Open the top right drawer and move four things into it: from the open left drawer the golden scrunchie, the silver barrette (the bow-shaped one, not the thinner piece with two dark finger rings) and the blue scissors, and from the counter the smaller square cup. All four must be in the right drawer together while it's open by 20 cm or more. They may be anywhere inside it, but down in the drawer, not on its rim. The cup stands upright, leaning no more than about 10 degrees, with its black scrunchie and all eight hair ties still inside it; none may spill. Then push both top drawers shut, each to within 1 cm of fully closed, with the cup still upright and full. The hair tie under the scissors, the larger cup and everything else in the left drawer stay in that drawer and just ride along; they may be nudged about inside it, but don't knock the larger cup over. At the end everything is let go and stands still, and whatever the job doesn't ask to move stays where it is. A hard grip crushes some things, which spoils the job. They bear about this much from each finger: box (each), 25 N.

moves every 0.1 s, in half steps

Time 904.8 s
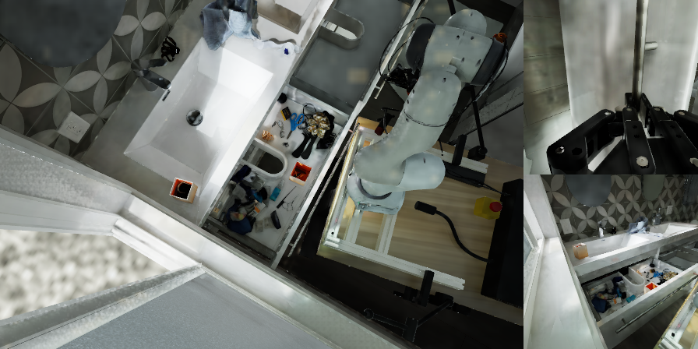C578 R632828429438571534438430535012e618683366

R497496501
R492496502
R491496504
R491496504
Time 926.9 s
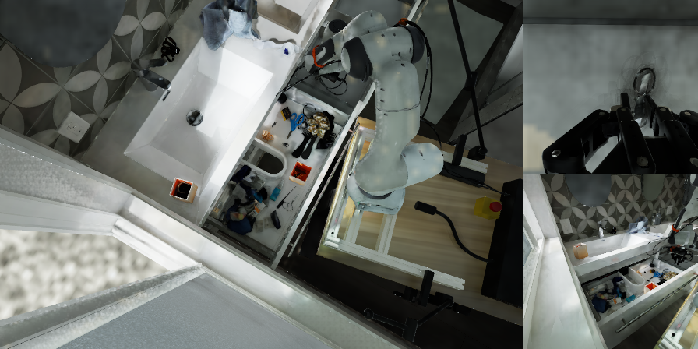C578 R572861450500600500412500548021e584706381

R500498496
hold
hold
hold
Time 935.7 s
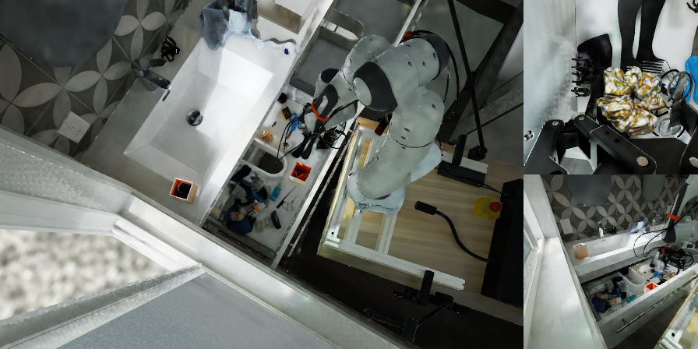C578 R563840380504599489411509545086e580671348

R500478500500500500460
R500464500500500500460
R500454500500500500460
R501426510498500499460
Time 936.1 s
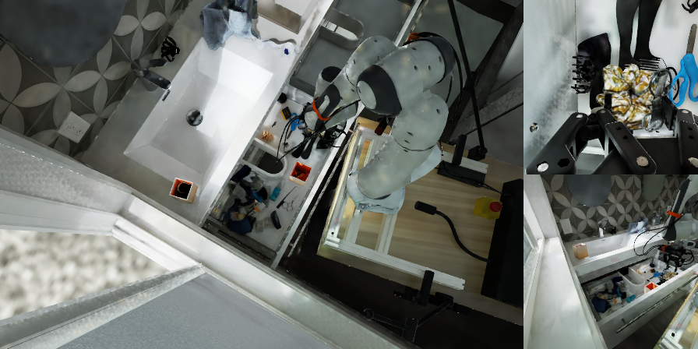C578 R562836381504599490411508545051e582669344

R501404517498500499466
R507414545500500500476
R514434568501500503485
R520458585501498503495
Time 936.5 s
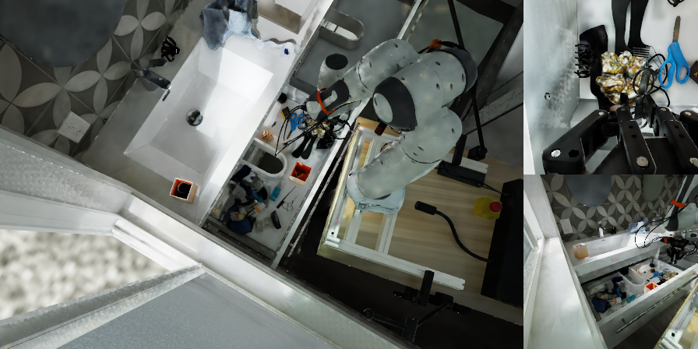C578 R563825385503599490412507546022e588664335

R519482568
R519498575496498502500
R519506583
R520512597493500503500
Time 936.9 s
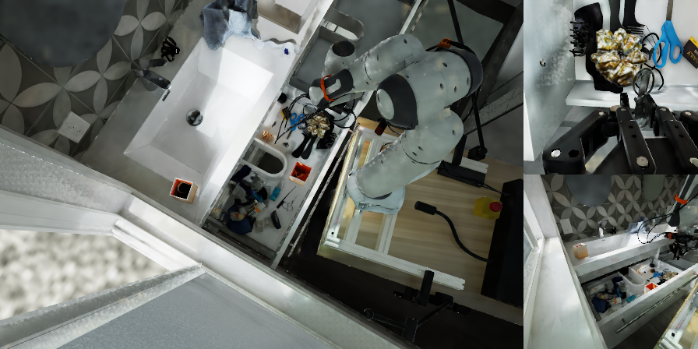C578 R566820396500600492412504546022e590664335

R516516583
R516522588
R517524593494500501500
R519522602495500504500
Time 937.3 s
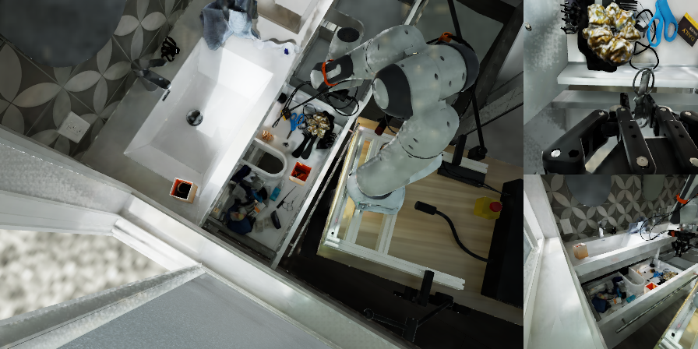C578 R568820407499600491412503547022e589666341

R516522583
R519522587
R518524592494498501500
R518524603493500503500
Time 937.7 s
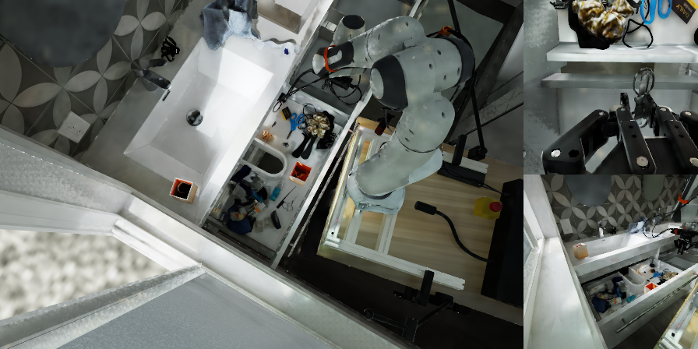C578 R571820419497600491412501548022e589669347

R515524585494500501500
R518526589494500501500
R518528592493500503500
R521528603495500504500
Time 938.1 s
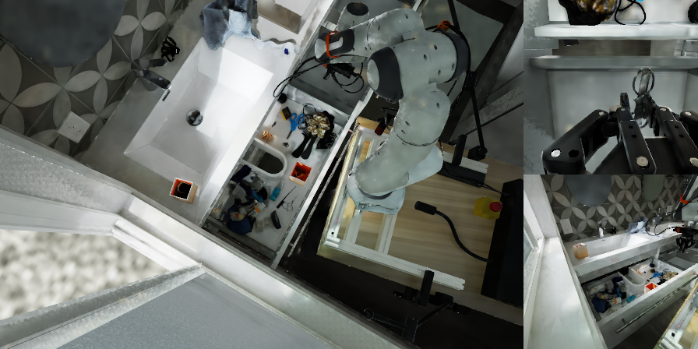C578 R573820430495599491413500549022e589672353

R519528587495498504500
R519546583
R516566581493498503500
R514578584493500503500
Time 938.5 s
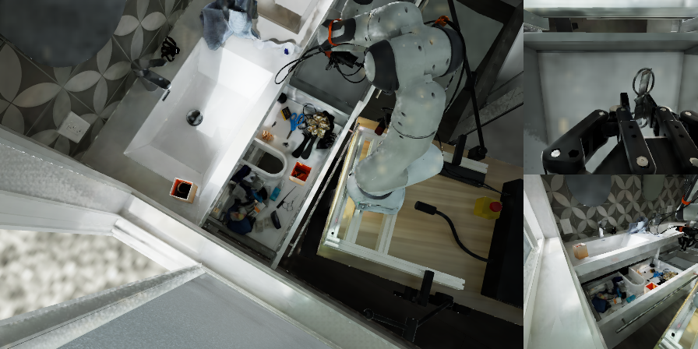C578 R576821439493599491413498549022e590676359

R510600567
R504618547
R499628528
R496606521
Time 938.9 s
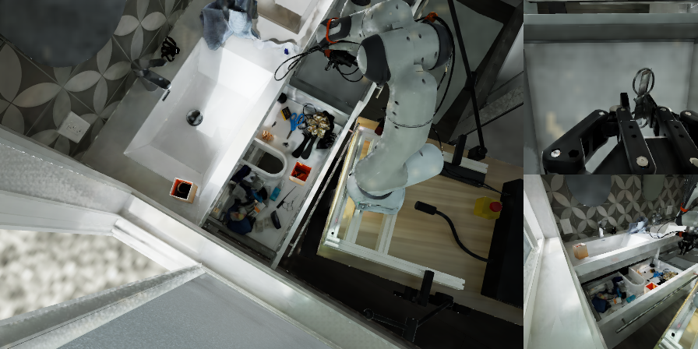C578 R577834445492599488413499550022e588686369

R496606518
R496602518
R497600517
R498596515
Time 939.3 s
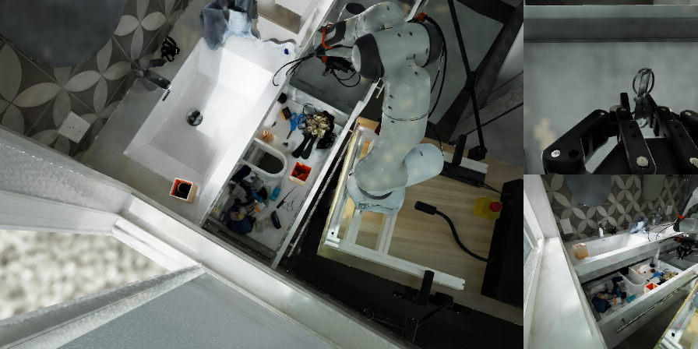C578 R577844445492599488413499550022e587692374

R498578515
R498570515
R498562515
R498560515
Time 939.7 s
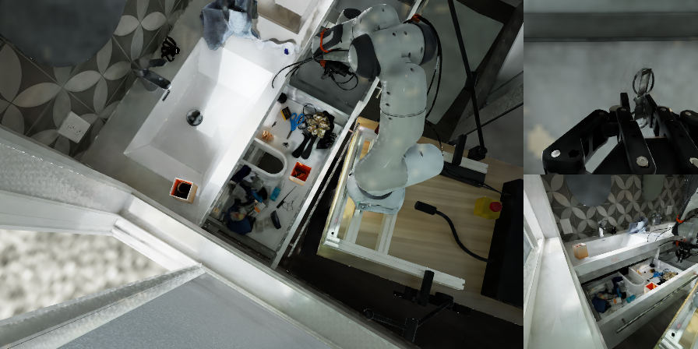C578 R576851445493599488413500550022e587697377

R499558513
R500556512
R500554512
R498552511
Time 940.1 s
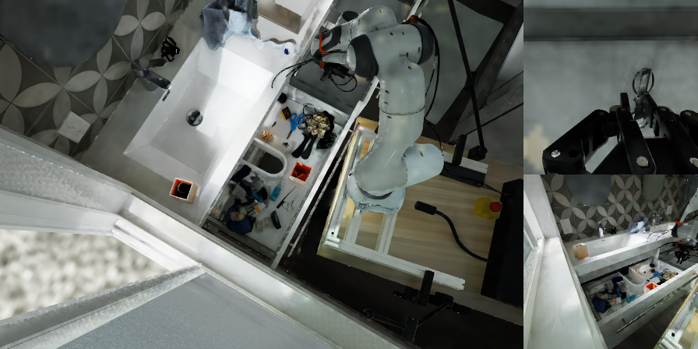C578 R576854445493599488413500550022e586699378

R498552511
R498546511
R500542512
R500536512
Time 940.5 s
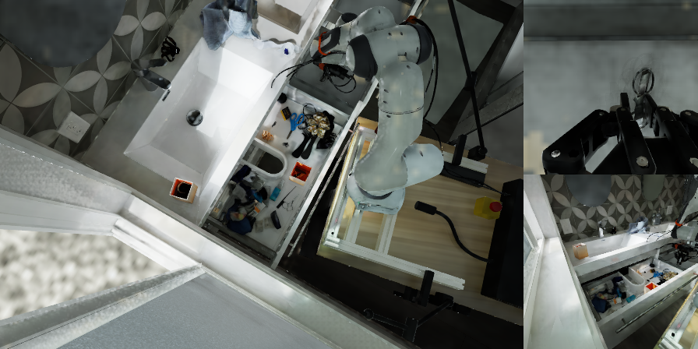C578 R576856445493599488413500550022e586701379

R501534510
R501532510
R499532509
R500530507
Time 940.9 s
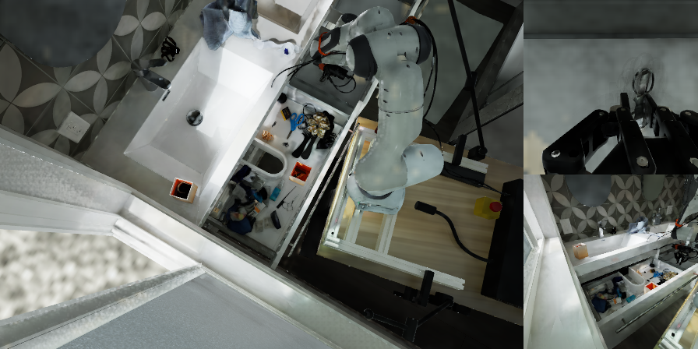C578 R576858445492599488413499549022e586703380

R500522507
R500512504
hold
R499496502
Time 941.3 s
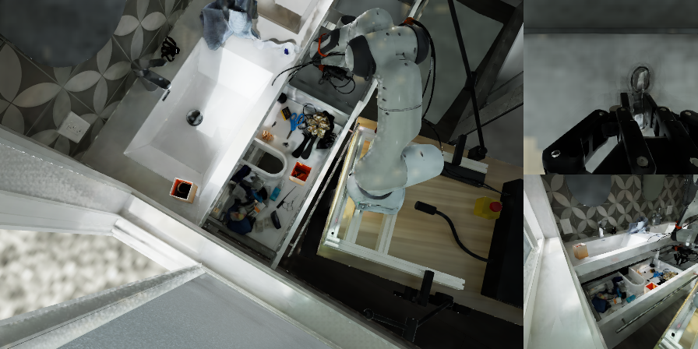C578 R576861446492599488413499549022e587705382

R498494499
R499494497
R500494496
R500494496
R500494496
R500494496
R500494496
R500494496
R500494496
R501496494
R501496494
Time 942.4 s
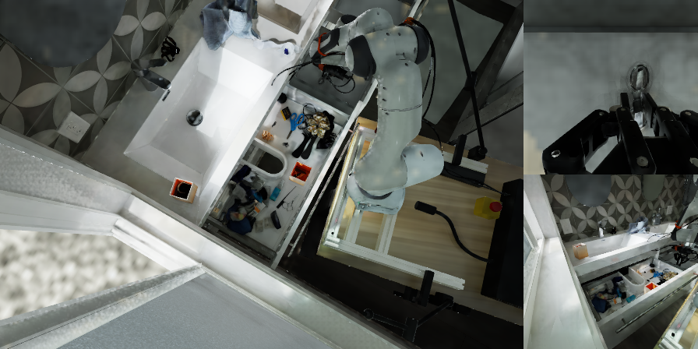C578 R576861447492599489413498549022e587705382

R501498494
R501498494
R501498494
R500498496
hold
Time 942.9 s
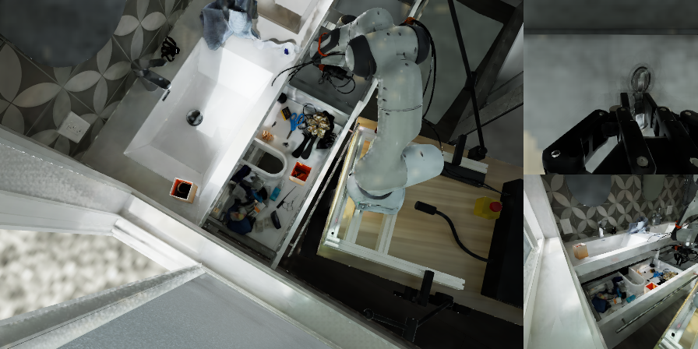C578 R576860446492599488413499549022e587705381

hold
R500500500500500500528
R500502500500500500528
R500502500500500500524
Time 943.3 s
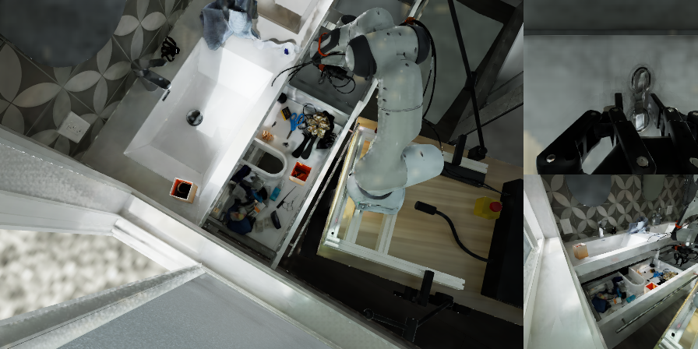C578 R576860446492599488413499549039e587704381

R500502500500500500515
R500500500500500500506
hold
hold
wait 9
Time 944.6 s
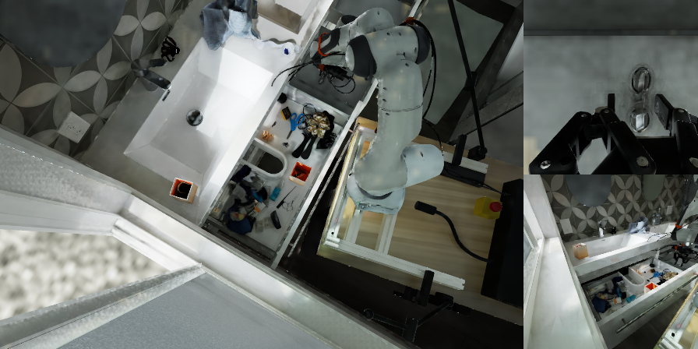C578 R576860446492599488413499549050e587704381

R502466501500500500538
R503430499500500500538
R504384493500500500535
R504350486501498498526
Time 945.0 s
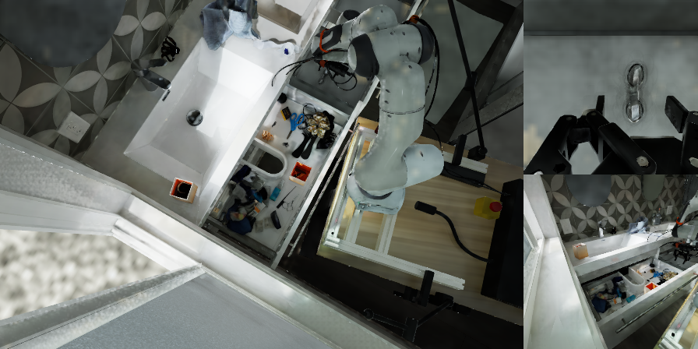C578 R576852447491599488413498549076e587698378

R500342455502498497517
R493348425501498494508
R490388399503498492500
R490426388502498489500
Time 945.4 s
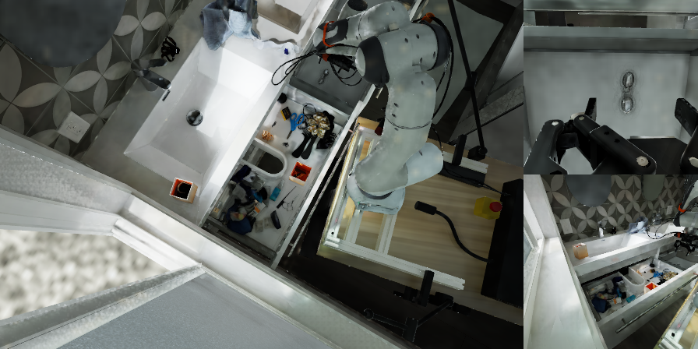C578 R574831439491599489412498548088e587683365

R491454386503500488500
R498474416505500489500
R497484425507500488500
R496488427509500489500
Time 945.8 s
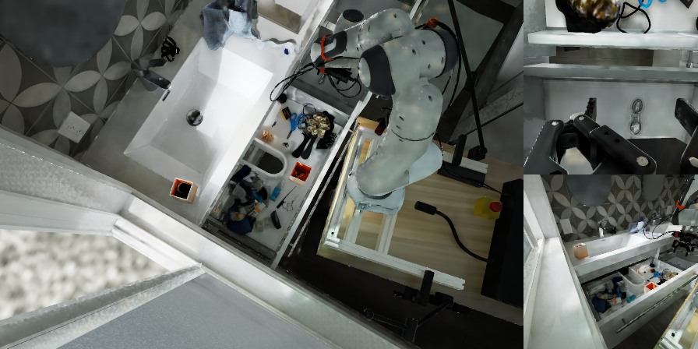C578 R571827424495599488411501546088e586675355

R493490420509500489500
R493490436511500490500
R491488435511500490500
R490486433510500492500
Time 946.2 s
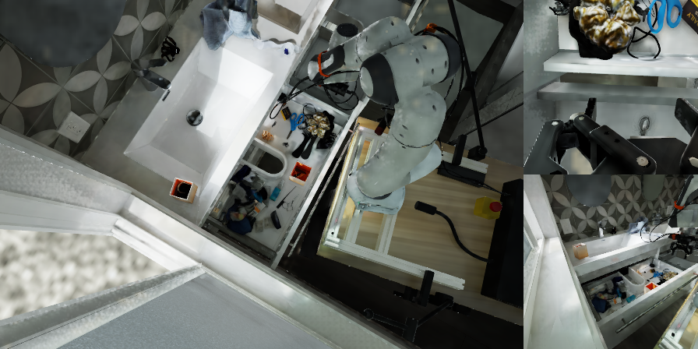C578 R569827412499599489411504545088e585671349

R487486423510500492500
R489488439510500492500
R487486438511500493500
R485486434511500493500
